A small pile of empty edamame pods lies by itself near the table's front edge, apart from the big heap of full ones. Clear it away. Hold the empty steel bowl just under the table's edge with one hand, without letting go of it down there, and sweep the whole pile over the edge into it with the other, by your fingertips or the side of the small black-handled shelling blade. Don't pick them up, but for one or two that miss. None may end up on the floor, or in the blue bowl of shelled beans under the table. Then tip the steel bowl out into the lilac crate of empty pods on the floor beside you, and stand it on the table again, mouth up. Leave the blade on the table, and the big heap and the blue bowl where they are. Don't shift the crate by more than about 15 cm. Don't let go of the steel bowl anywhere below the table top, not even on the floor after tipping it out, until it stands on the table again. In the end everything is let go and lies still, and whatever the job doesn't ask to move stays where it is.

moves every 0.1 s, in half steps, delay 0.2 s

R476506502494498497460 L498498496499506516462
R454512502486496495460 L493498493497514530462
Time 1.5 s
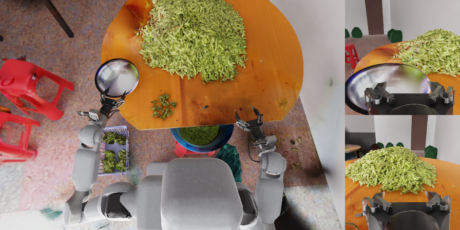C573 R586742334476526594597499525088e596756180 L424749363526529592596498473088e389752209

R436508504485494493460e582450515 L493496491495518537472e418394503
R436506504486494495468e620408514 L489496491495516537491e420382503
R434516500481492494479 L489502489495516539500
R436516500481492492489 L493500489495516537500
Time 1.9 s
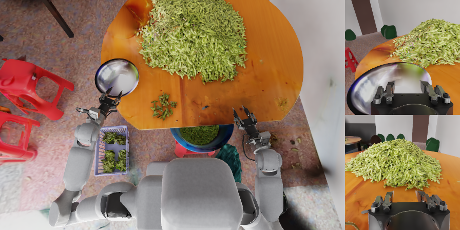C573 R578744335476534591597499526042e604750183 L423748362528537589592516464051e381741210

R436514500483492491500e600406566 L493498489495516537500e459404512
R438516499483492493500 L493496489495518537500e463402513
R438516499483492493500 L495498488495518539500
R440512501483494493500e568414607 L493498491495516537500
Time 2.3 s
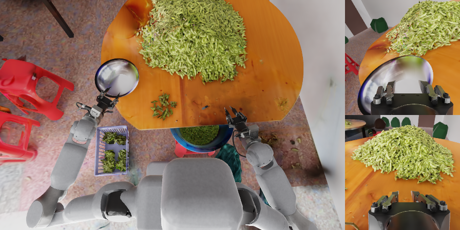C573 R564748335474548583595498531027e628729196 L420748360527548584578540452051e370721212

R438512501483494493500e565382621 L495496488495516537500
R440512503485494491500 L493496489497518536500
R444514503485494491500 L495498488497518536500
R452516502483494489500e471224655 L495500490495516535500e491456517
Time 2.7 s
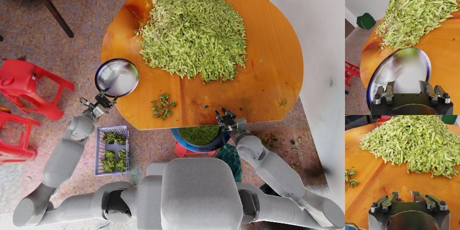C573 R551750336472559576594499535027e638703220 L418747358522557579558558442051e367709215

R450520502481494490500e442312638 L497502490495516535500e494458519
R442516505483494491500 L495508490495518537500
R444514505483494493500 L495514488495518537500
R446510507485494493500 L497514490497516532500
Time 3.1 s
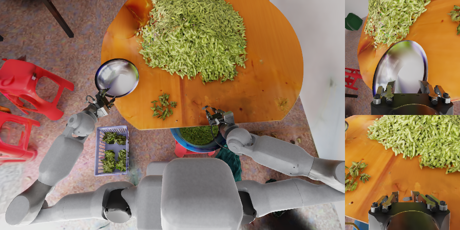C573 R541754336473570567592499538027e633664247 L416748356515564575534568435051e366702218

R466504507492496497500 L501512492498510520500
R475502508494498497500 L501510492497508516500
R472506504492498497500 L499512492498510518500
R472504506494496497500 L501510494497510516500
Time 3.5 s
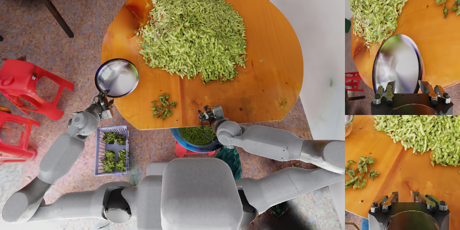C573 R533756336474576560591500541027e624653260 L415750355509568573516571432051e365699221

R478504504 L501510494497506512500
R484502503496500498500 L502506496499504510500
R486502501 L502506496499504510500
R486502505496498498500 L502508496497506508500
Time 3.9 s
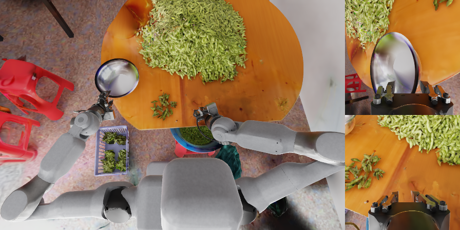C573 R528757337474579556591500542027e619650266 L414751354505569572506572431051e365697222

R484504501 L502508496497506508500
R484502505496498498500 L498508496499504510500
R490502503 L500506496499502506500
R496498504 L504506496
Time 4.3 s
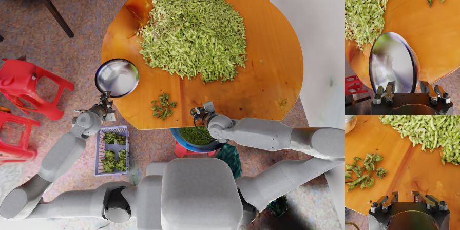C573 R525757337475581553590500543027e616649269 L414752354503570571498571430051e365696223

hold
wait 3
L501530510
L502556520
L496562522
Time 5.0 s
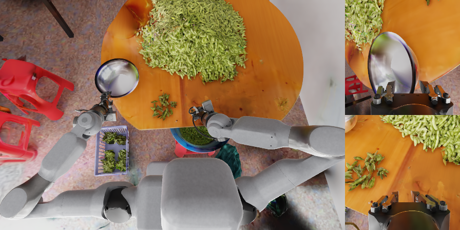C573 R525757337475581553590500543027e615648270 L415753354503570571498571430051e365695225

L496550524
L496532522
L495524516
L497512510500500500460
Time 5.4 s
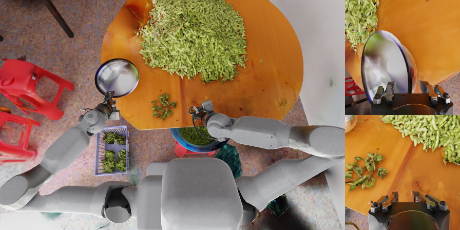C573 R525757337475581553590500543027e615648270 L415764359503571571498571429051e365688232

L498504504500500500460
L500500502500500500461
L500500500500500500480
L498498502500500500490
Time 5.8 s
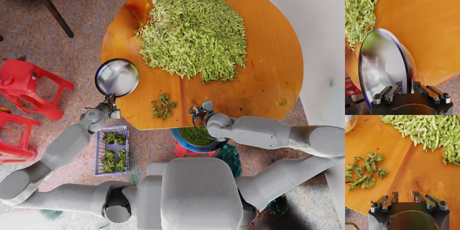C573 R525757337475581553590500543027e615648270 L415765360503571570498571429011e366686235

L498498502502500500490
L498498500502500500490
L500464500
L502428502
L503436508
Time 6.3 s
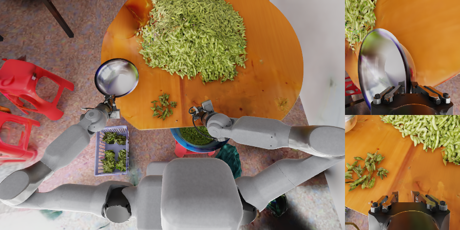C573 R525757337475581553590500543027e615648270 L414765360503571570498570429011e366686234

L503466510
L502494502
L502496502
L502496502
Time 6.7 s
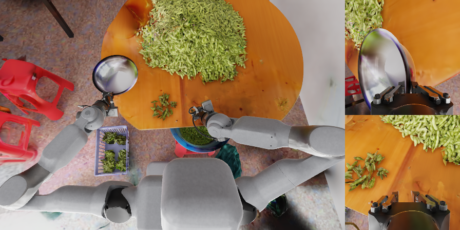C573 R525757337475581553590500543027e615648270 L415757361503570571498571430011e365689230

L502496502
L500496502
L500496502
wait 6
L510500471500510500490
L519500442498518500490
L526502427498520498490
L528496431500520498490
L528496431500522498490
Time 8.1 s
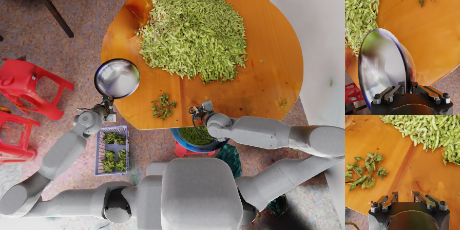C573 R525757337475581553590500543027e615648270 L417757351509571570490570430011e366698221

L526496431500522498490
L524500430500520498490
L524502430500520498490
L524502428500520498490
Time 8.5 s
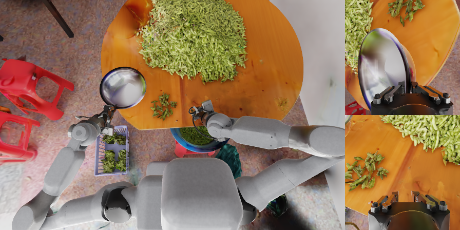C573 R525757337475581553590500543027e615648270 L422756338521571567479571432011e370713205

R491502509500502500500 L522502428498520498490
R483504516500504500500 L522500428498520498490
R480504522 L522500430500520498490
R476506526500506500500 L524502430500520500490
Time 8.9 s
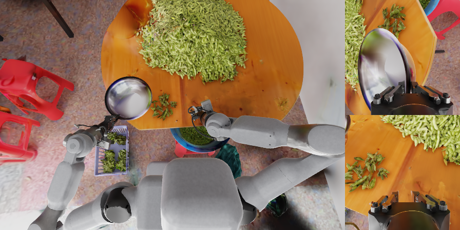C573 R523758338475581553590500543027e613648272 L427756325531571564471571435011e377722193

R473508531500508500500 L526502427498520500490
R471508533500506500500 L526502427498522498490
R473508532500506500500 L530502431498524498490
R471506535500508500500 L534504435498526498490
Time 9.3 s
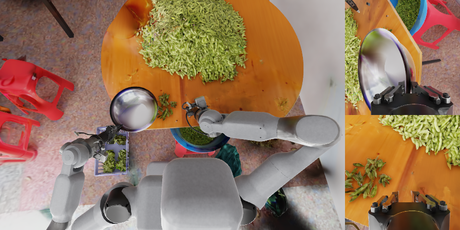C573 R518759343477581554592500539027e606647279 L432756311540571558461571441011e384727182

R471506533500506500500 L545502440498530500490
R471506535502506500500e471520537 L549504444498532500490
R473508534500508498500e473526536 L560504453498534500490
R469510531500508500500 L565504460498536500490
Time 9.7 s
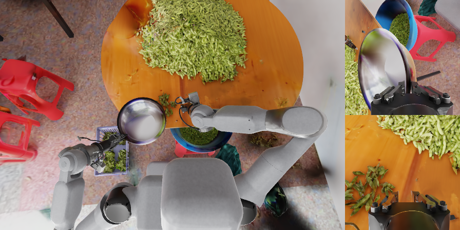C573 R512761350480581555594500535027e598649287 L441756298553571547449571452011e388726177

R469506533500506500500 L571506466498540498490
R471508531500506500500 L574506471498540498490
R471506535500506500500e477530530 L570512476498536498490
R471508533500506500500e481538532 L568520476498536500490
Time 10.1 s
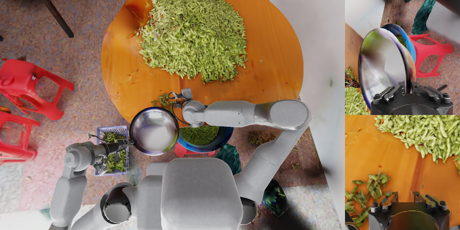C573 R505763356483582555595500530027e591653294 L454756291563571531438571467011e382721183

R471508535500508500500 L562536473498532500490
R469508533500508500500 L556548469498530498490
R471506535500506500500e476538526 L551556459494530499490e454384572
R471506535500506500500e482548528 L537566459492522501490
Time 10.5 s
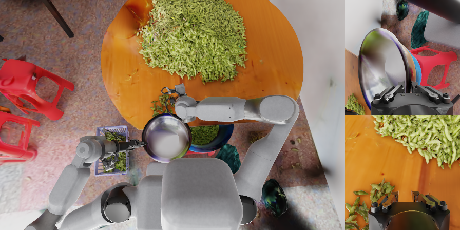C573 R499765362485582555597500526027e586659300 L467761289569570519432571483011e373711195

R471508535500508500500 L529568467494514501490
R469508533500508500500 L525568468494512499490
R471508533500508500500e478546522 L525568468496512498490
R473506534500506500500e484556523 L521572470496510500490
